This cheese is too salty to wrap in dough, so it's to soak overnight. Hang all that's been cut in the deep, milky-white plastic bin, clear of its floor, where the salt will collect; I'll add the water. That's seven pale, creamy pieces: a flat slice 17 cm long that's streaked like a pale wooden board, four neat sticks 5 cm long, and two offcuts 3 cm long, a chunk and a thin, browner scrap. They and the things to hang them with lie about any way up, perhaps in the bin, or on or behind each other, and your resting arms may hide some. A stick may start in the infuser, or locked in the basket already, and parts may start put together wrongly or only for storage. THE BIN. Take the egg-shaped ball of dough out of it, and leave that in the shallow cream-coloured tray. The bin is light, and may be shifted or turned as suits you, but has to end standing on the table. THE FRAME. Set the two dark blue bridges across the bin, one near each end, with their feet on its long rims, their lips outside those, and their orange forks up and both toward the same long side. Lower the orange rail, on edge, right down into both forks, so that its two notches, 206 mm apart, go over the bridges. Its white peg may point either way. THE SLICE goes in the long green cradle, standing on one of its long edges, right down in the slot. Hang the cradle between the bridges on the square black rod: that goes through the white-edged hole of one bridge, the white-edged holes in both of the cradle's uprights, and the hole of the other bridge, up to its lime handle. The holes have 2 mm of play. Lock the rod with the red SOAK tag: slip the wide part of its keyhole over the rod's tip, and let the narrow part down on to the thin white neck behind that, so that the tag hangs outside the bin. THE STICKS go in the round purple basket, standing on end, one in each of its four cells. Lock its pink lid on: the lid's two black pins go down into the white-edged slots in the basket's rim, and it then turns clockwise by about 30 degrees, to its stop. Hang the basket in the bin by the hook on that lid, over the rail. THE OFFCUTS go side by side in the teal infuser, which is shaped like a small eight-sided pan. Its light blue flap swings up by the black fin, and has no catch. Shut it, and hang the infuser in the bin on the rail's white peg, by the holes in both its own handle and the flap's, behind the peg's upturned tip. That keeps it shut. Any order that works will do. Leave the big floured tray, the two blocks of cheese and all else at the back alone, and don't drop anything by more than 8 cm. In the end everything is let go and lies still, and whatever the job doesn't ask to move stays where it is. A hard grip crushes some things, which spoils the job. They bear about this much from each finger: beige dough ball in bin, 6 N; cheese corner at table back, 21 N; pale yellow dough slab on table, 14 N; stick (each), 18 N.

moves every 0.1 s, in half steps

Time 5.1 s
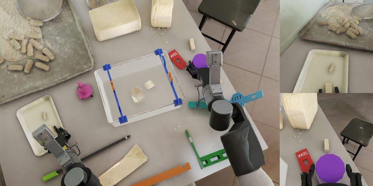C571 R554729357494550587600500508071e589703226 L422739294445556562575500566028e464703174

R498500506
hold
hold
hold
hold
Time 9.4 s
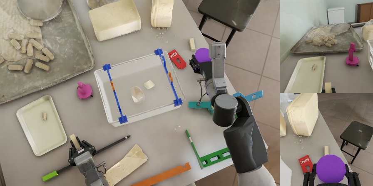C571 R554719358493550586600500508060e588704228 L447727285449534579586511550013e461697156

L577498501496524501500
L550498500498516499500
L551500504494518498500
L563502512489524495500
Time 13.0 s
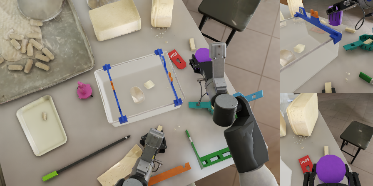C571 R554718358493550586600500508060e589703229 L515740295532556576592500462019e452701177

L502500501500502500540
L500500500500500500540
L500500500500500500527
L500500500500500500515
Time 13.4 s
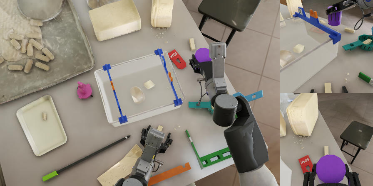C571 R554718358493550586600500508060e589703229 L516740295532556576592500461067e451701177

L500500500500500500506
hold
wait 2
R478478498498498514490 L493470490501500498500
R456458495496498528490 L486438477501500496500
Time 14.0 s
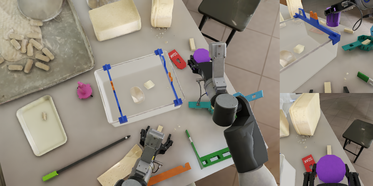C571 R551717357489551585599506509060e587704229 L515736294532556576592499461070e451700176

R448440500496498534490 L482412497501494482500
R448438501496498534490 L484406518499488468500
R449436502499498533490 L482402532500486463500
R449438502498498535490e467502520 L484404535500488463500
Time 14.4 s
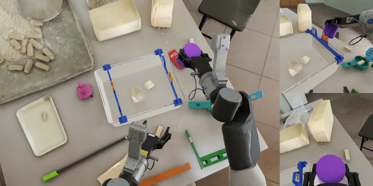C571 R539706356475550583595530511060e577705231 L512719297539550578592479468070e454701174

R450440500496498534490e473500521 L480412534500486463500
R454440501497498530490 L479414536502486463500
R449438502499498533490 L478424533500486463500
R450442500498498535490 L476430533500486463500
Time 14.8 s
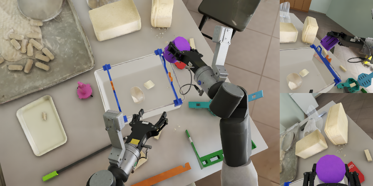C571 R529696356462545581585551511060e570705234 L509703303543539581586455476070e462703175

R451448498496498534490e475498514 L472440531502484463500
R451452496496498534490e490498512 L470446533502484465500
R452460494497498530490 L468454530500484465500
R451466490497498532490 L468460532500484463500
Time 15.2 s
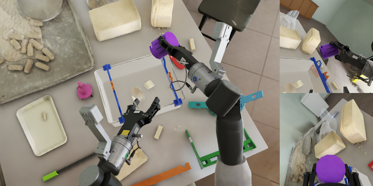C571 R519688355451537579570570510060e565704235 L503692310543527586573434484070e471704178

R449474487496496534490e493500490 L468464530500484463500e518502516
R454480487496496534490e510502488 L466466530500484463500e506502516
R455496483496496530490 L464472531501486467500
R454498480495496532490 L464474531499484466500
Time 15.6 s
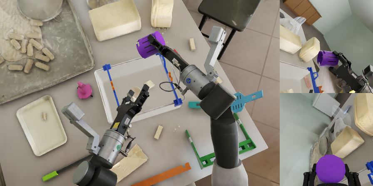C571 R509683352442525577551586510060e564704232 L497685316539516591555417490070e475704180

R452502478494496534490e512502474 L463480529500484465500e507500512
R452502478494498534490e523504478 L463484529500484463500e491502508
R455508476494496529490 L459500526499486466500
R453506476495494532490 L459500526500486465500
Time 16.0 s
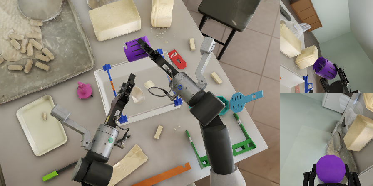C571 R500683348435513575528596508060e565705227 L490682321532506594532405495070e477704183

R473504486497498518490e521502493 L475502516500490479500e485500502
R475506486496498515490e534504499 L478506512501490482500e469502499
R473500486499496518490 L477506514501492482500
R471504485497496518490 L477508514500492479500
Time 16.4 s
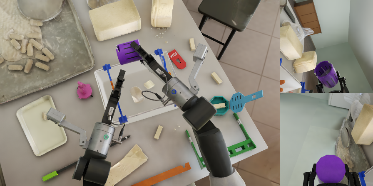C571 R495683345433505574515599506060e568705226 L485683324526501597518402496070e475704183

R483504493497500512490e526502505 L485502510499494487500e474500503
R485500494499500510490e536502512 L488502507499496489500e458500500
R484502491500496508490 L490504507500498492500
R484502491499496510490 L487504509501496490500
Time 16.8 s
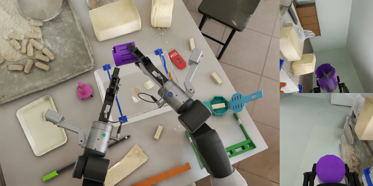C571 R492683344432501573507600505060e572705226 L482684326523499597509400497070e471704183

R485500494500500508490e526500512 L487502509501494490500e477500502
R486500492499500510490e535500516 L486500506501494490500e466498501
R484500491500496508490 L492502506500498492500
R487500494500498506490 L492502506500498492500
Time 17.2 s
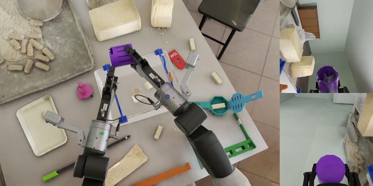C571 R489684343432497573500600504060e576705228 L480684327520498598502400497070e468704184

R492498498e517500513 L494500505
R496496499e519500514 L496498501e485498502
Le484498499
R500494500
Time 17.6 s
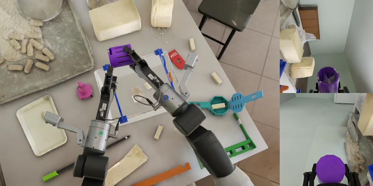C571 R489684343432497573499600504060e578705229 L479685327519497598501400497070e466704184

R500496500 L502496501
R500496500
R500496500
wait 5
L504498522
L507498542500502500500
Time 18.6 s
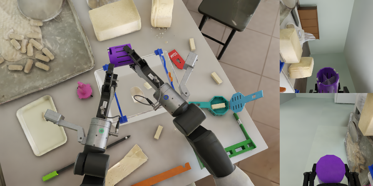C571 R489684343432496573499600504060e578705229 L480684330519497598501400496070e466704186

L507500540e478498539
L508502531e472496533
L507504527
L505502526
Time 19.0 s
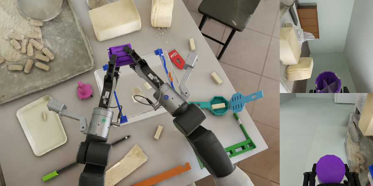C571 R489683343432496573499600504060e578705229 L481684336520497598501400497070e463704193

L502502515
L502500513e479496515
L504502514e475494516
L504502516
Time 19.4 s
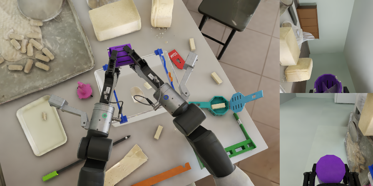C571 R489683343432496573499600504060e578705229 L482683339520497598501400496070e460703196

L504504516
L502504515
L502502513
L500502506e483496508
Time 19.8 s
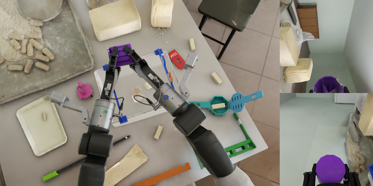C571 R489683343432496573499600504060e578705229 L482683341520497598501400497070e460703199

Le482496503
L500504500
hold
hold
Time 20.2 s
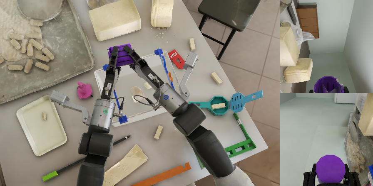C571 R489683343432496573499600504060e578705229 L482683342520497598501400497070e458702199

L500502500499500502483
L500502500499500502483
L500502500500500500488
L500502500500500500494
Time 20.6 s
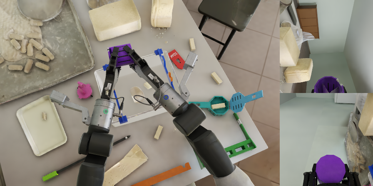C571 R489683343432496573499600504060e578705229 L482683342520497598501400496060e458702199

L500502500500500500494
L500502500500500500494
L500502500500500500504
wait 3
R500500500500500500514
R500500500500500500511
R500500500500500500509
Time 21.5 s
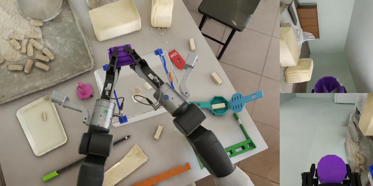C571 R489683343432496573499600504069e578705229 L482684342520497598501400497060e458702199

L500496500
L500496500
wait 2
R513500483
R525502470
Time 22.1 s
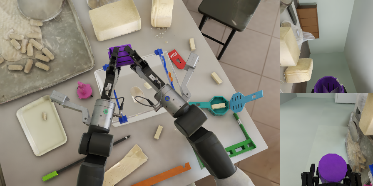C571 R490683341432496573499600505069e580705228 L482684342520497598501400497060e458702199

R530506467e548494478
R518506480e543494496
R511506482
R511506482
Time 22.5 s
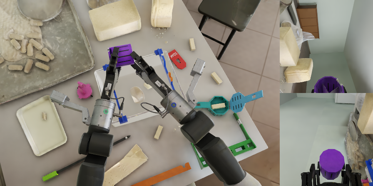C571 R494683337432496573499600505069e586704226 L482684342520497598501400497060e458702199

R513506483
R514506487
R513504489e523494494
R513506489e524494497
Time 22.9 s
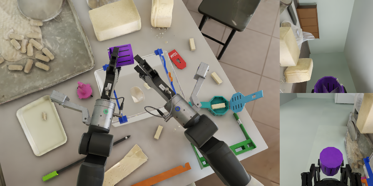C571 R496683335432496573499600504069e589703223 L482684342520497598501400497060e458702199

R508506488
R508506486
R505504491
R503504497
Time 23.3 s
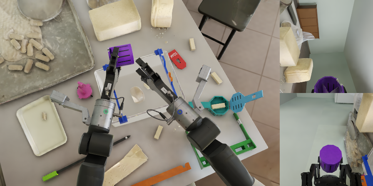C571 R498684332431496573499600505069e592702222 L482684342520497598501400497060e458702199

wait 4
L496500499e498500499
L488498497503498505500e500500494
L477498493507494510500e501502488
L468494487510492515500e502504480
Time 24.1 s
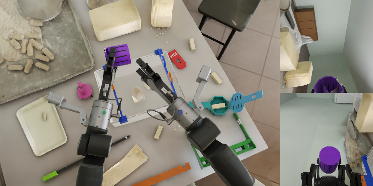C571 R498684332432496573499600504069e592702222 L479683341517495598507400493060e458702197

L460496480511492520500e503504474
L455494475514490525500e503504468
L451498469514488529500e505504462
L452500465513490533500e506504458
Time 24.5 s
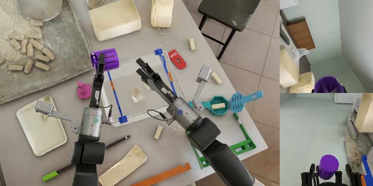C571 R498684332432496573499600504069e592702222 L470682336511487599528405485060e459703191

L453504459512492539500e507502454
L457508454511492543500e506502452
L463514450508494544500e507500448
L472522446505496547500e507498446
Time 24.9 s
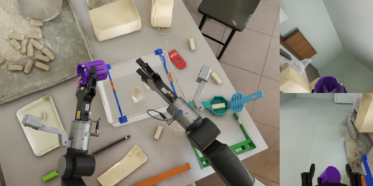C571 R498684332432496573499600504069e592702222 L462683328511484598554418480060e460703183

L477530443502498551500e508496444
L483540443498502551500e508494444
L488550442494504550500e507492446
L490560441492506550500e507490446
